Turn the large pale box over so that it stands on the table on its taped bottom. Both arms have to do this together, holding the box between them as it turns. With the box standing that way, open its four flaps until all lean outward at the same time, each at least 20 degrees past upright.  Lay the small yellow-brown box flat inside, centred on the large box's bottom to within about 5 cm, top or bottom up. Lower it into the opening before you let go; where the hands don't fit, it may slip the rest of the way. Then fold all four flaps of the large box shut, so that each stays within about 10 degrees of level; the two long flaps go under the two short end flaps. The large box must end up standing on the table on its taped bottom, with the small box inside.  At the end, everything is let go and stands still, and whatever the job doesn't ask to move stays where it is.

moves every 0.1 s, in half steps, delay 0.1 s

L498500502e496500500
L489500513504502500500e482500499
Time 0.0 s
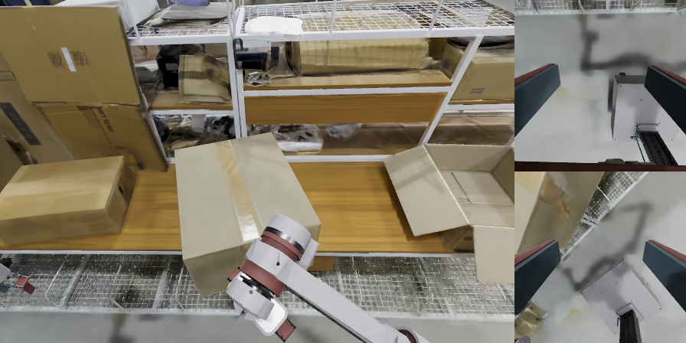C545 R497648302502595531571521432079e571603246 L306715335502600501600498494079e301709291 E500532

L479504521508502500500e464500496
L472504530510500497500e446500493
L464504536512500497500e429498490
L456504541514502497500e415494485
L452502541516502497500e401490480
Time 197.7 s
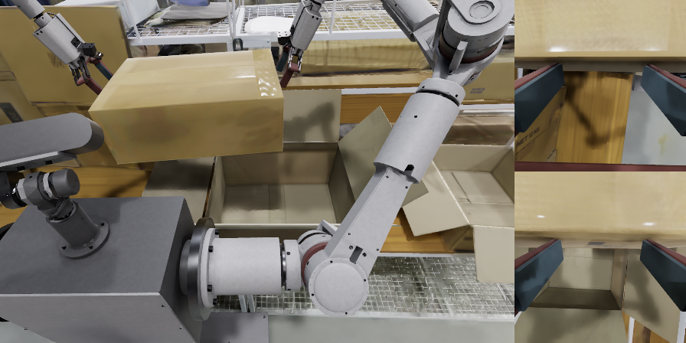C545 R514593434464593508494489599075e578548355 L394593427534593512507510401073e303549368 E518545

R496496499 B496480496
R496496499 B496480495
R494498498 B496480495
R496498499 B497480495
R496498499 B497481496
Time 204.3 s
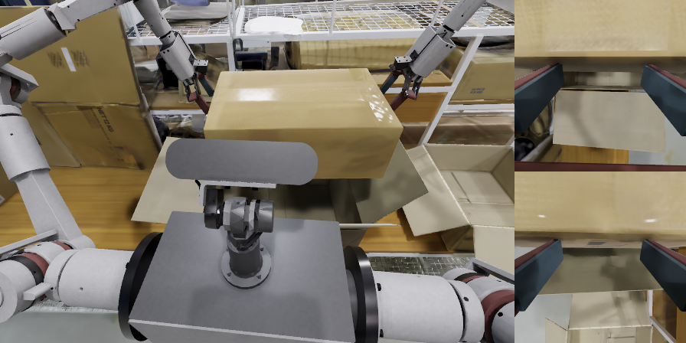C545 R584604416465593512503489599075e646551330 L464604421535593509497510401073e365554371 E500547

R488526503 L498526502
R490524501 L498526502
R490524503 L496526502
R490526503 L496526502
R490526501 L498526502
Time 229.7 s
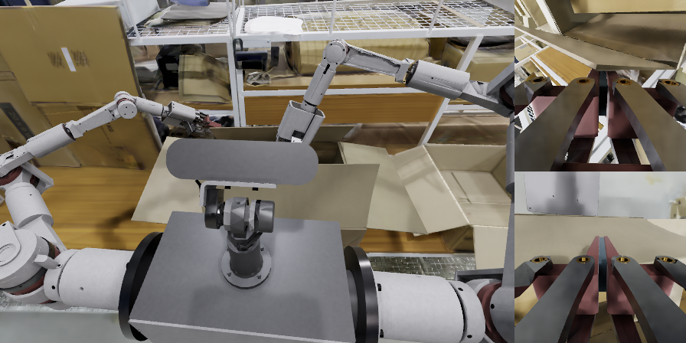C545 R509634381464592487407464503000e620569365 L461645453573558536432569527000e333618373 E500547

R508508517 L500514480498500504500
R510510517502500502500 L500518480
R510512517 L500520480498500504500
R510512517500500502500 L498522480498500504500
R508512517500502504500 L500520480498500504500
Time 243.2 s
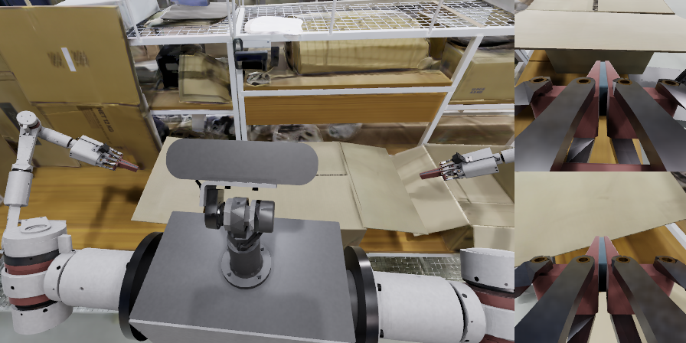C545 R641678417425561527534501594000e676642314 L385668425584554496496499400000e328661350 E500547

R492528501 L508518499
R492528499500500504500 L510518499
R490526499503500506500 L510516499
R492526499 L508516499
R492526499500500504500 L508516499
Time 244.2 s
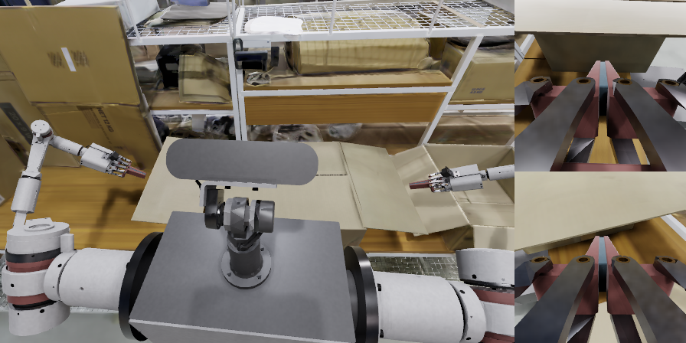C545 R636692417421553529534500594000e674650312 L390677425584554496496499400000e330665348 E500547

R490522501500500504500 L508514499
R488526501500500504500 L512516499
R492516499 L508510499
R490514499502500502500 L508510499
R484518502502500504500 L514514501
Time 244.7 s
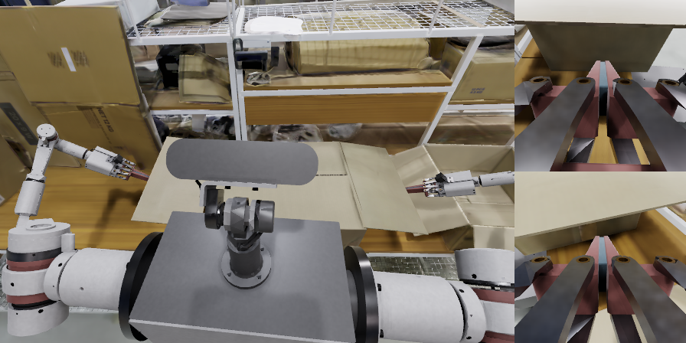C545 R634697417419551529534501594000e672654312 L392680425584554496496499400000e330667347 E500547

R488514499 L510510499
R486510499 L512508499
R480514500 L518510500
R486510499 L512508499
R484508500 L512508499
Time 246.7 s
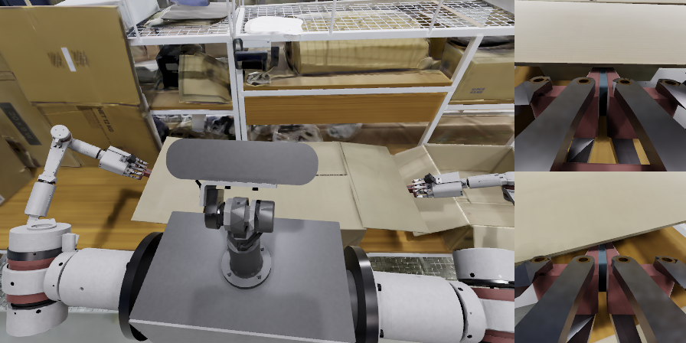C545 R624697418418549530535501594000e672656309 L404679424584553496496499400000e333670348 E500547

R506470499 L504476500
R506470499 L504476500
R506472501 L504476502
R506472501500500498500 L504476502
R506472501 L506476499
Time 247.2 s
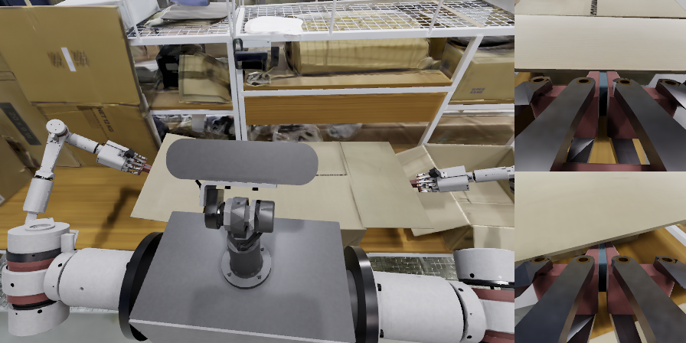C545 R626690418419550530535501594000e674653309 L405673424584553496496499400000e333668350 E500547

R502470500 L508476499502498500500
R500470500 L508476501
R500472500 L508476499
R500472500 L510476499
R500470500 L510474501
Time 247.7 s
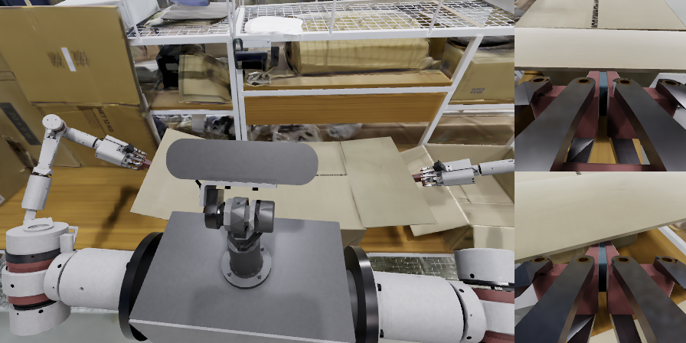C545 R626682418419550530535501594000e675649309 L407667424584553497497500400000e333667352 E500547

R500470500 L508474501
R500476500 L508480499
R496476500 L510482499
R494474501500500498500 L510480501
R494472501 L512480501
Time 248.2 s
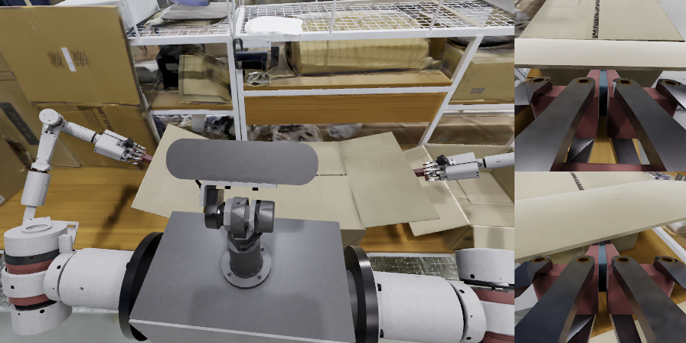C545 R626675418419550530535501594000e676647309 L409661424584554497497500400000e333665354 E500547

R494472501 L512480501
R494472501 L512480499
R494470501 L512478499500498500500
R494478501 L508484499
R492480501 L510486501
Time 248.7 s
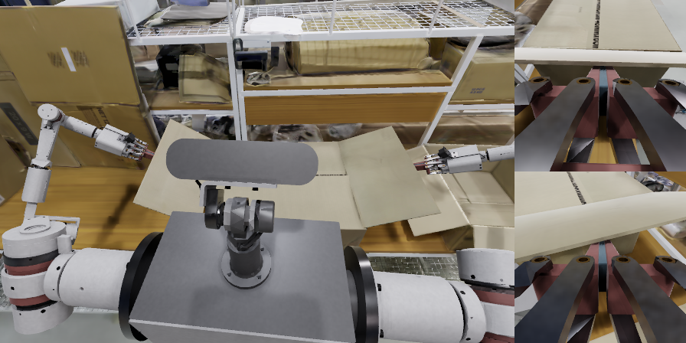C545 R624668418419551530535500594000e677644310 L412656424584554498498500400000e334663356 E500547

R490476501 L514482501
R488472501500502498500 L518480500
R488474499 L516482500
R488474499 L516480498
R488474501 L516480498
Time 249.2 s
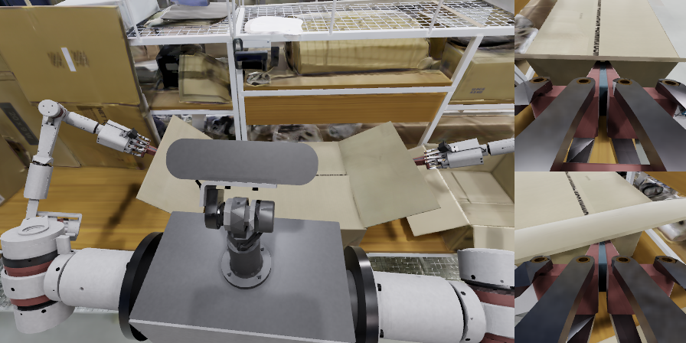C545 R621662418420552530535501594000e677642310 L416652424584554498498500400000e335662359 E500547

R488474501 L516482500
R490480499 L514486501
R488480499 L516486500
R486478499 L520484500
R484476502 L522482500
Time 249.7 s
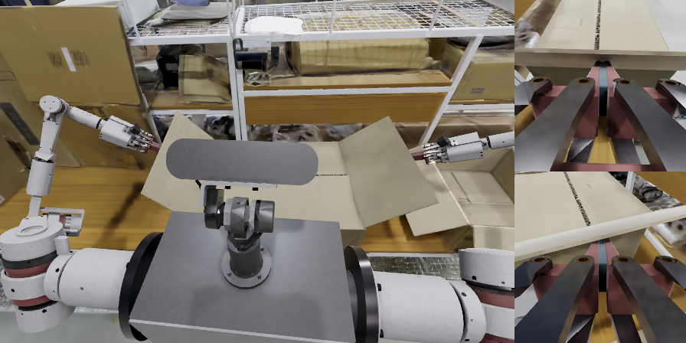C545 R618656418420552530535501594000e678640311 L420647424584554498498500400000e337661362 E500547

R482476502 L522482498
R482478500 L522484498500498500500
R482478500500500498500 L524484500
R486480501 L518486500
R484482500 L518488500
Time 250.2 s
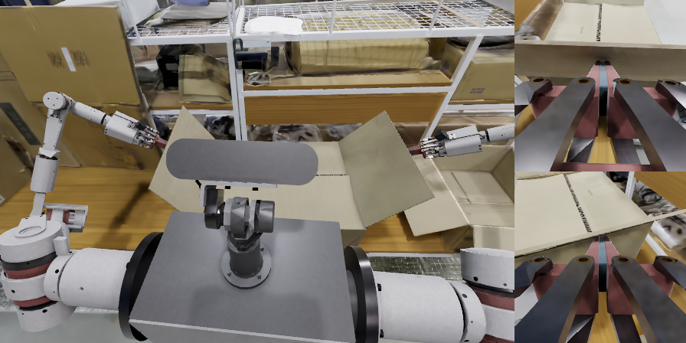C545 R614650418420552530536501593000e677639313 L426643424585553499499499400000e339660365 E500547

R480482500 L524488500
R478482500 L526488499
R476480500 L524488500
R476482500 L524488498
R478482500 L524488498
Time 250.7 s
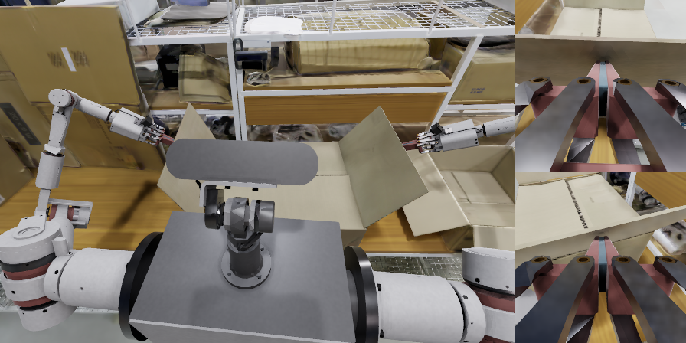C545 R608645418420552530536500593000e677638315 L432640424585553499499499400000e341659368 E500547

R480482500 L524490500
R480486502500500498500 L524492500
R476488500 L524494500500498500500
R474486501 L526496499
R474486501 L526496497
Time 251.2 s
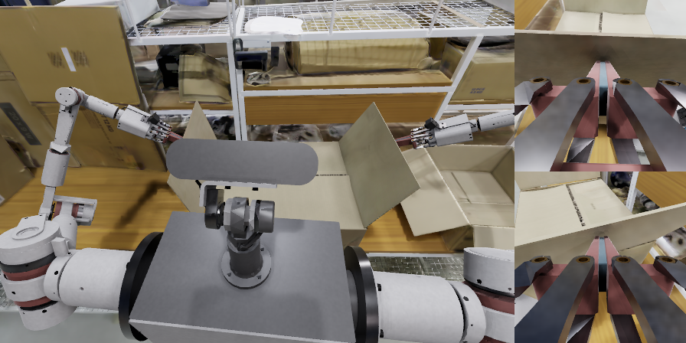C545 R602641419421553530536500593000e676638317 L438638424585553500500499400000e344658371 E500547

R474486501 L526494497
R474486501 L526494499
R476488500 L524496500500500502500
R474492501 L526498499
R472496501498500498500 L526500499
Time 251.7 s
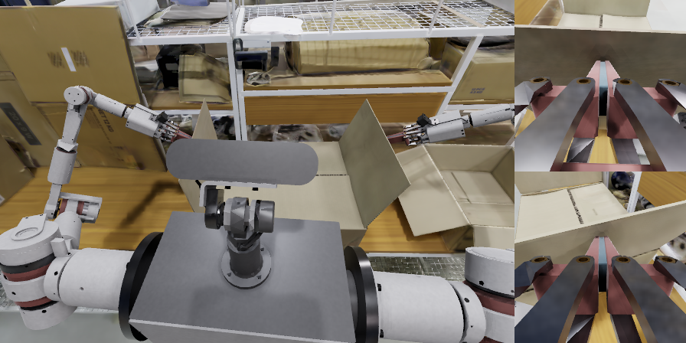C545 R596638419421553530536500593000e675638320 L445637424584554500500499400000e347658373 E500547

R470496499 L526502499500498502500
R470494501 L526502499
R472496501500498498500 L526502497
R472496501 L526502497500500502500
R472496501 L524502500
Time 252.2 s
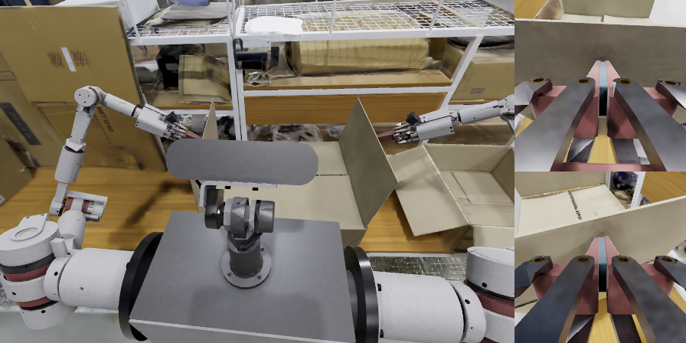C545 R588637419421554530536501593000e673638324 L452638424584555501501500400000e350658376 E500547

R472500499 L524504500
R474504499500498498500 L524506498500500502500
R472504501 L526508497
R472504501500500498500 L526506499500500502500
R470504499 L524506500
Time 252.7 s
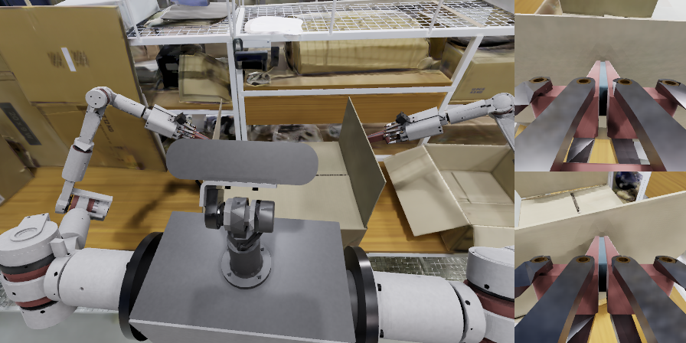C545 R581637420422555529535501594000e671639328 L458639423583556501502500400000e353658378 E500547

R470504499500498498500 L524506500500498502500
R474504501 L524508498
R474506501 L522510498
R474510499498498498500 L522512498500500502500
R474512499 L522512498
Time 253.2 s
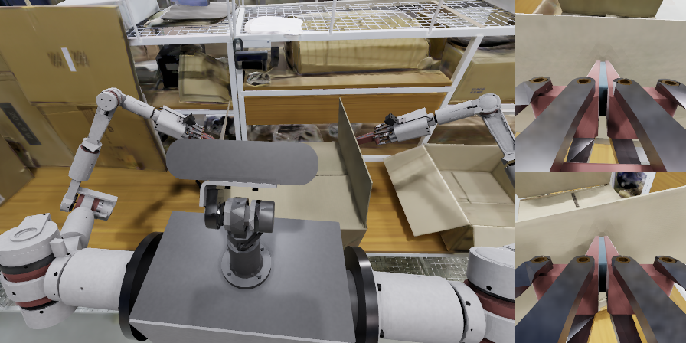C545 R574639420422556528534500594000e669640331 L464641423582557502503500400000e356658379 E500547

R474508501500500498500 L522512500500500502500
R474510501 L522512500
R474510501500498498500 L522512498498500502500
R476510500 L520512498
R476510500 L520512498
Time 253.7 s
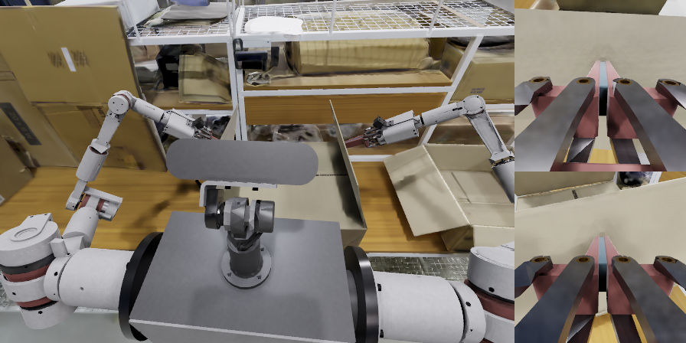C545 R567642420423558527534501594000e666642335 L470644423581559502503500400000e359659381 E500547

R476514500 L520514500500498502500
R476516500500498498500 L520516500
R476516498 L520516498
R476516498500500498500 L520516498500500502500
R478516500498500498500 L520516498
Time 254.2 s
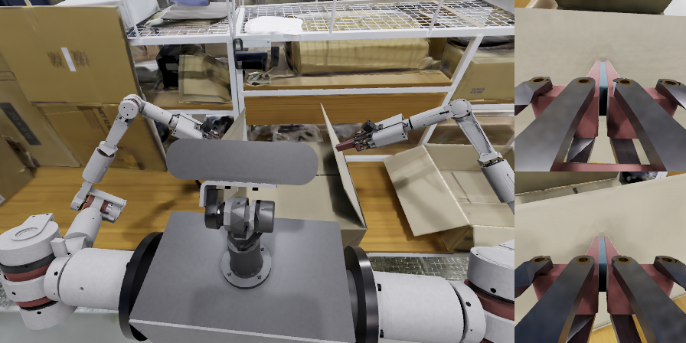C545 R561646420424559526533500594000e664644337 L475648423580560503504500400000e362660381 E500547

R476516500 L520516498500500502500
R476516500500498498500 L518514498
R480516500 L518516498500500502500
R480520498500500498500 L516520500
R482520500498500496500 L516520498498500502500
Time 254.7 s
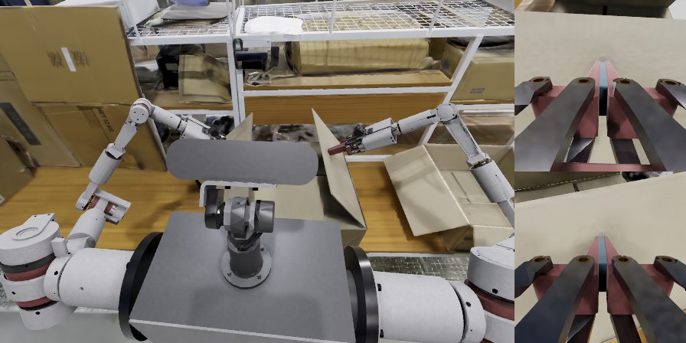C545 R555650421425560526532500595000e661646340 L480652423579561504504500400000e365662382 E500547

R482520500 L516520498
R480522500 L516520498500500502500
R480522500 L516520498
R480522498500498498500 L516520500500500502500
R488514497 L510514499
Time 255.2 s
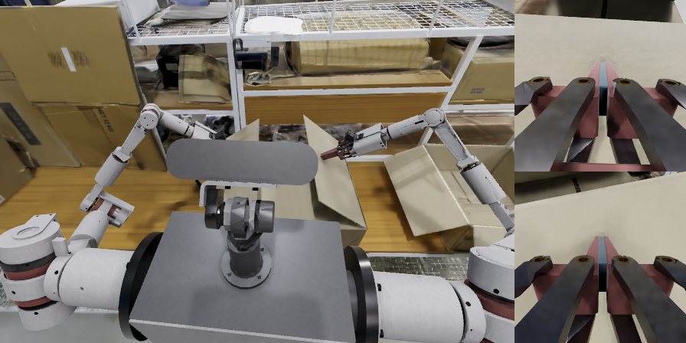C545 R550656421426562525532500595000e659648342 L484657423578563504504500400000e367664381 E500547

R490516499 L510516499500500502500
R488522501500500498500 L510520499
R486526499 L510524499500500502500
R486524499498498498500 L510524499
R488526499 L510524499498500502500
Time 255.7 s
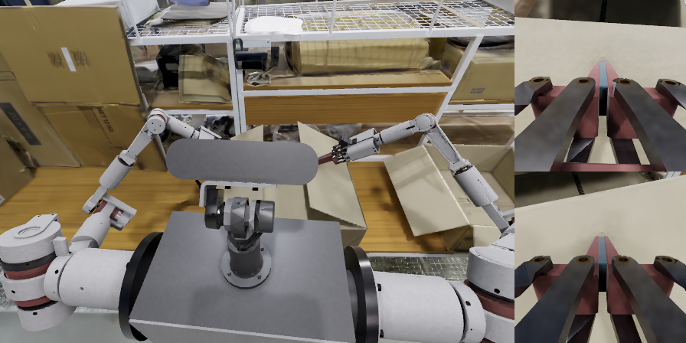C545 R547661421426563524531500595000e657650342 L487662423577564504505500400000e369665381 E500547

R486526499500500498500 L510524499498500504500
R486526499 L512522499
R490518499500500498500 L508516499
R494518499 L504518500
R496524498498498498500 L504522500500498502500
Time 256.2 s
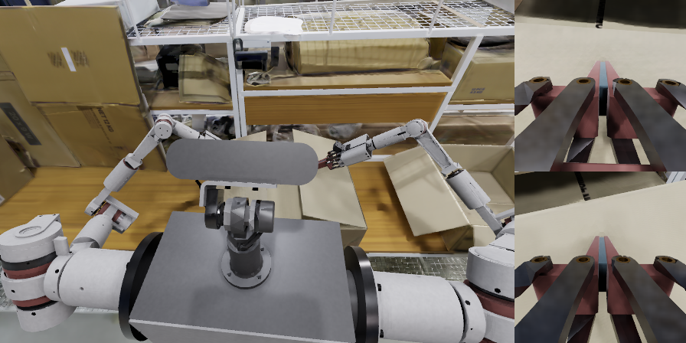C545 R544667421428565524531500595000e655653343 L490668422576565504505500400000e370667380 E500547

R494528499 L504526500
R492526499500500498500 L504526500
R496528500 L506526499500500502500
R496526498500498498500 L506526497
R494528499 L504524498498500502500
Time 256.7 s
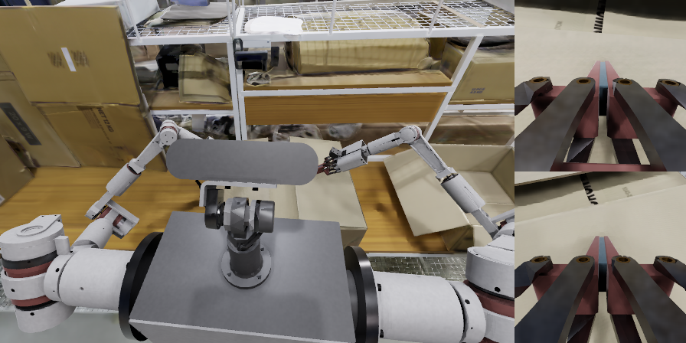C545 R543674420429566523531500595000e654655343 L491674423575566505506500400000e371670378 E500547

R496518500 L502516500
R502496500500500498526 L498494500500500502526
R506478499500500498526 L494478501500500500526
R506470501500500500521 L494472501502500500521
R506472501500500500505 L494470501
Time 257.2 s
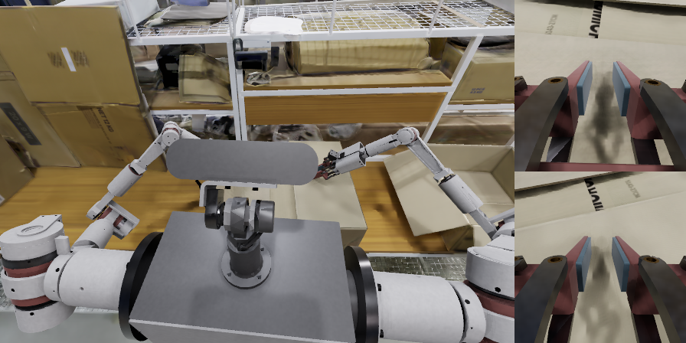C545 R543675420429567522530500595024e654655343 L491676422574568504505499400023e371670379 E500547

R506472499 L494470501
R508472501 L494472501
R508472501 L494472501
R506472501500500500527 L492472501500500500527
R506472499500500500527 L492472501500500500527
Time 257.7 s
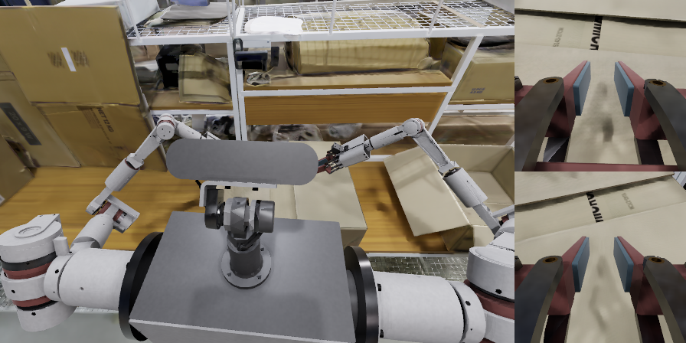C545 R544668420429567522530500596031e654652345 L489668422574568504505500400029e371666381 E500547

R506470499500500500517 L494472503500500500517
R508472501 L494472503
R506472501 L492470501
R506472501 L494472501
R506474501 L494474501
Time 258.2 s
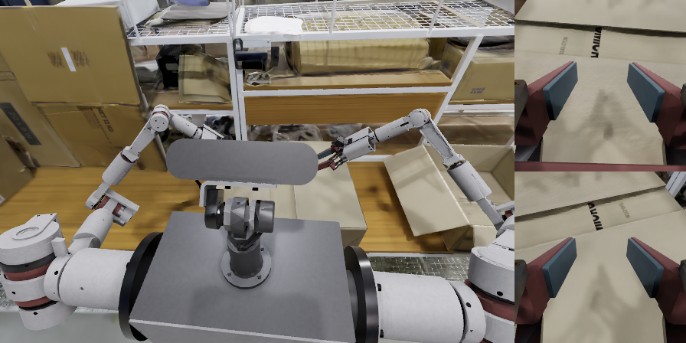C545 R546661420429567522529500596052e655648346 L487661422574568504505500400051e371662384 E500547

R506472501502502500527 L494472501500500500527
R508472499502500500527 L494472501500500500527
R508472499500500500518 L492470501500500500518
R506472501 L492470503
R506472501 L494472503
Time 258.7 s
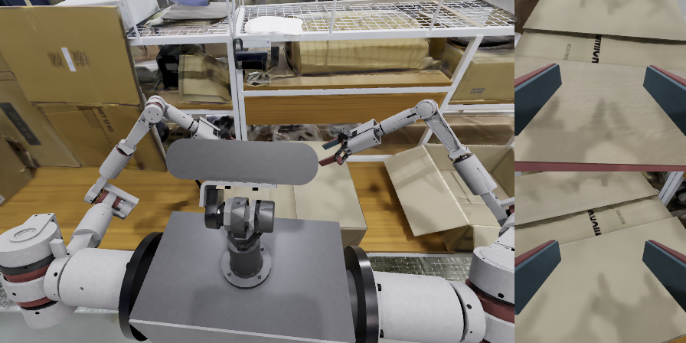C545 R548654420429567522530500595078e655645347 L486654422573568503505500400077e371658386 E500547

R508472501 L494472501
R508472499 L494472501
R504484500 L496484500
R500494502 L498494500
hold
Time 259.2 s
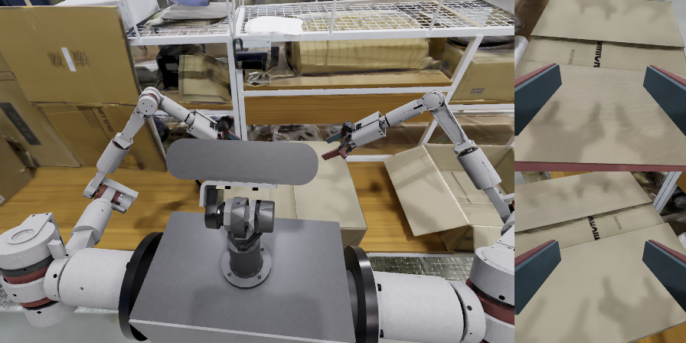C545 R549648420429567523530500595078e656642349 L484648422574568504505500400077e371655388 E500547

hold
hold
hold
hold
hold
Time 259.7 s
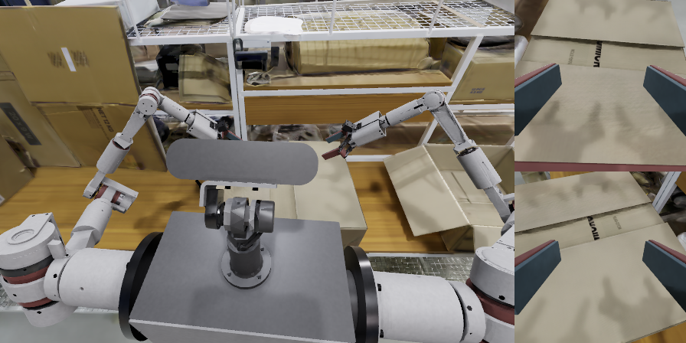C545 R549648420429567523530500595078e656641349 L484648422573568504505500400077e371655388 E500547

hold
hold
hold
hold
hold
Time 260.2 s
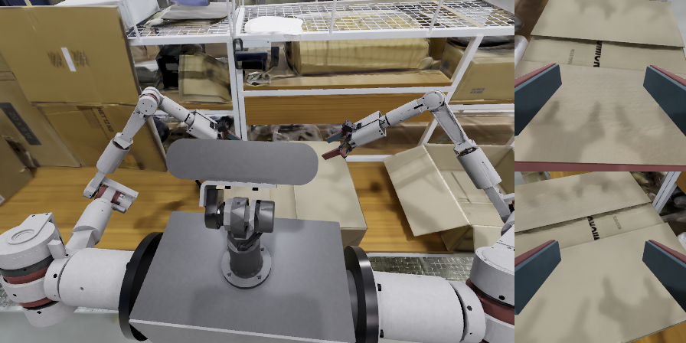C545 R549648420429567523530500595078e656641349 L484648422573568504505500400077e371655388 E500547

hold
hold
hold
hold
hold
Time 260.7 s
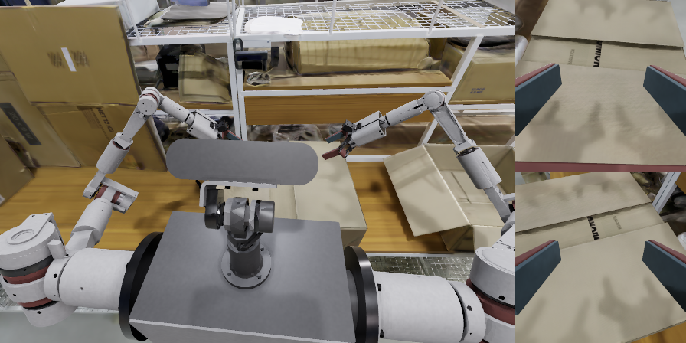C545 R549648420429567523530500595078e656641349 L484648422573568504505500400077e371655388 E500547

done
